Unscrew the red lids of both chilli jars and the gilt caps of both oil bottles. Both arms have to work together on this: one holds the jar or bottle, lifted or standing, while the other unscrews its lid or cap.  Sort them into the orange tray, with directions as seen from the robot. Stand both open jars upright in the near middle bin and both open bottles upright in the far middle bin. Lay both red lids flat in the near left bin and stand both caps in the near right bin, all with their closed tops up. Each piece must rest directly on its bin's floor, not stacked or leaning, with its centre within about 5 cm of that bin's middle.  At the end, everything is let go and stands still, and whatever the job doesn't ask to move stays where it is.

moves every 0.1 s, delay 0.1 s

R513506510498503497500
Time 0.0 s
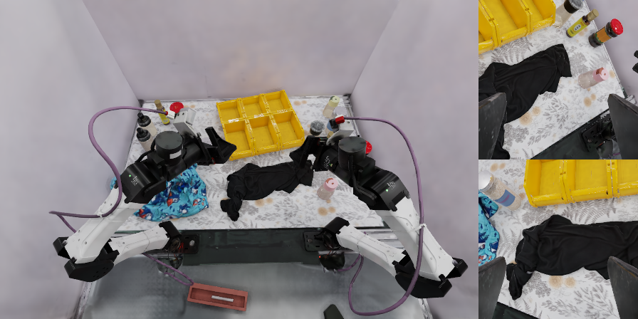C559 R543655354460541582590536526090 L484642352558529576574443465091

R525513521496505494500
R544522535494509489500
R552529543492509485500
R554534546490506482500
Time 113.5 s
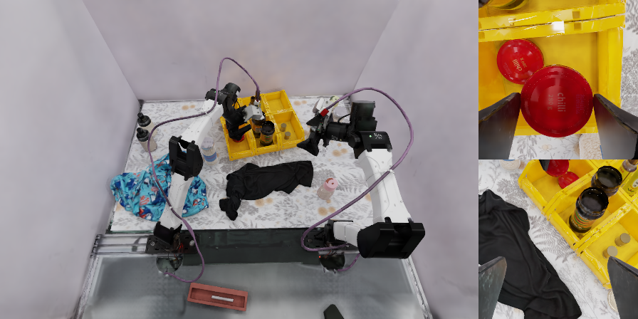C559 R547664376420538546545488589090 L494709413548587510515503401065

R499518479484500501500
R499515482487500501500
R499512485489500501500
R499510488491500500500
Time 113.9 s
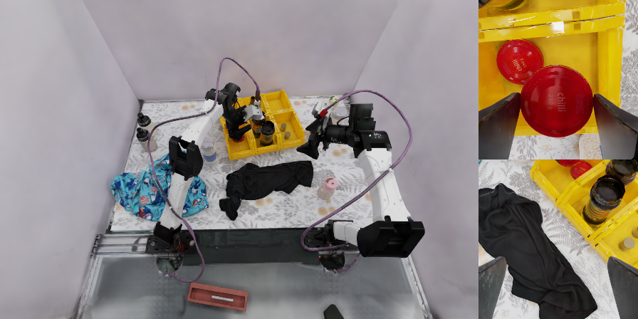C559 R546666373419541543545495589090 L494709413548587510515503401065

R500508490493500500500
R500506493495500500500
R500503497
hold
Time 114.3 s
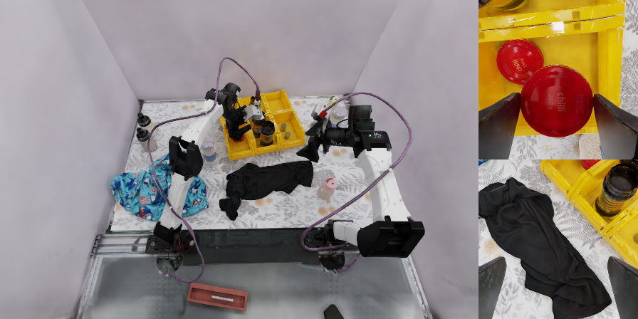C559 R546668371419544540545501589090 L494709413548587510515503401065

hold
hold
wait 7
L500506500
L500513500
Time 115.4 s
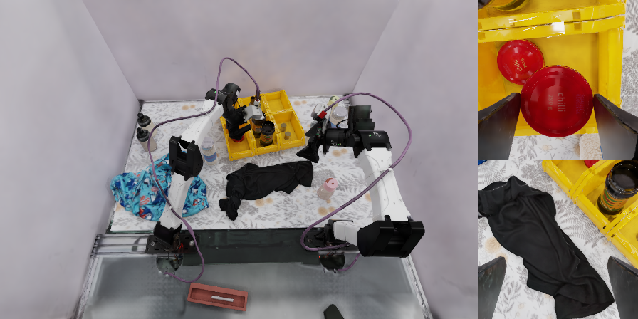C559 R546668371419544540545502589090 L494709413548587511515504401065

L500525496500499500490
L500534493
L502537491
L505536493503499499490
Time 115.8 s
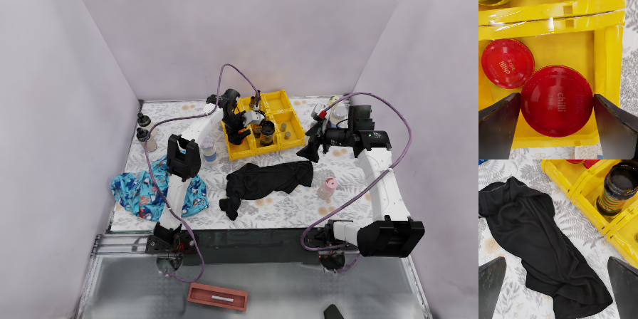C559 R546668371419544540545501589090 L492719410547588508515501401065

L506530498504499499490
L506525501504499499490
L505519504504499499490
L502518503503498500490
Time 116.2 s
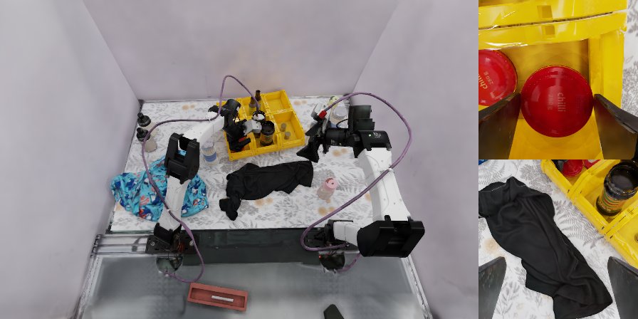C559 R546668371419544540545501589090 L494727408548587510514503401065

L500513501
L499508499
L499505498
L498505497
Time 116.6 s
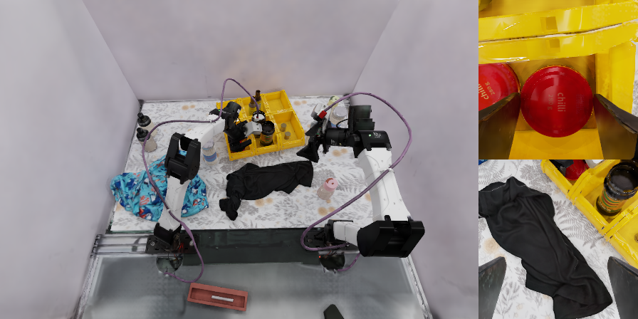C559 R546668371419544540545501589090 L495729409549586512515505401065

L497505496
L497505496
L497504496498499502514
L497502497499499502506
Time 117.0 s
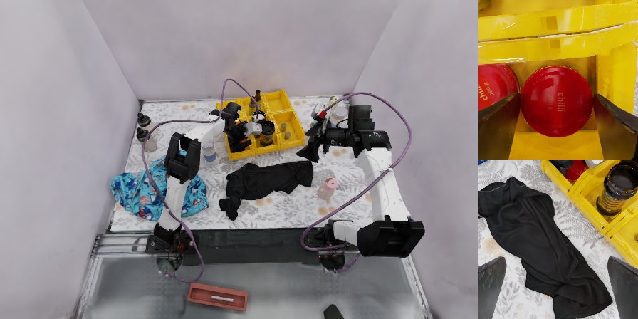C559 R546668371419544540545501589090 L495730409549586512516505401065

L497502497499499502506
L498504493497500501500
L498503494497500501500
L498503495
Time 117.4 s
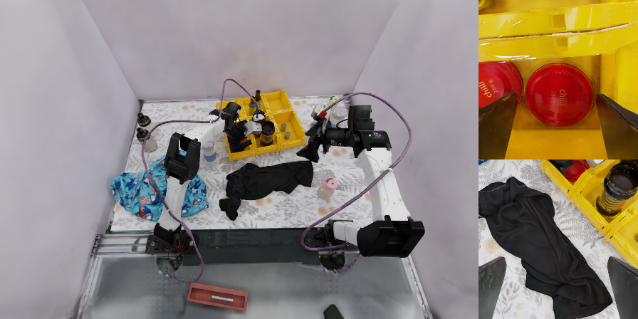C559 R546668371419544540545501589090 L494730410548587514517506402071

L498496495
L498488495
L499472498
L499456500
L497437504500499497500
L495426507501497495500
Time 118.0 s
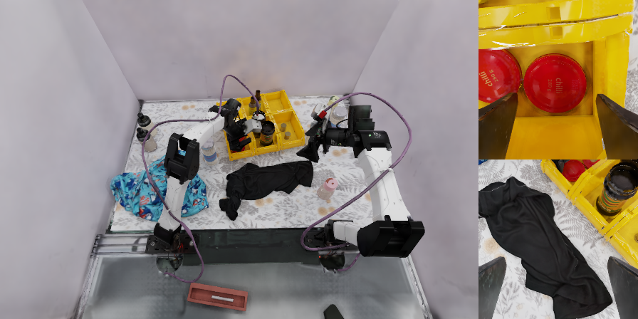C559 R546668371419544540545501589090 L494721409547588512517504402070

L482429499503491486509
L468433493504484478509
L455441488505478471514
L457437498511475466508
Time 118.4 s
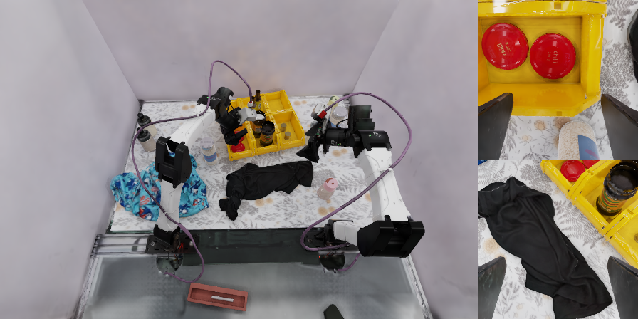C559 R546668371419544540545501589090 L484703403554582517530500405080

L472443509514478467510
L483451513514483470505
L497466518512491478500
L503480519509496486500
